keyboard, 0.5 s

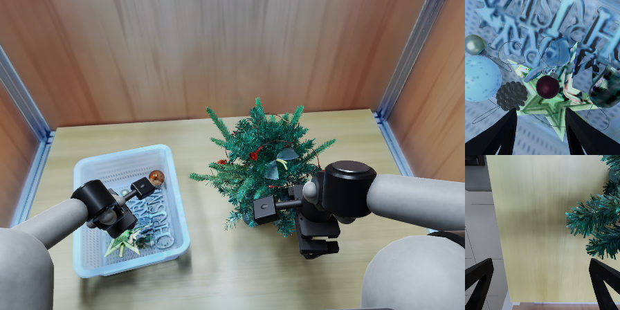R 151 625 315, -1 100 -2, -5 2 100, 89. L -268 803 437, -2 96 29, 66 23 -71, 44. Camera 882, 1 78 63, 100 -1 0

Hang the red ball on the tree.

L> d1 f36 w12
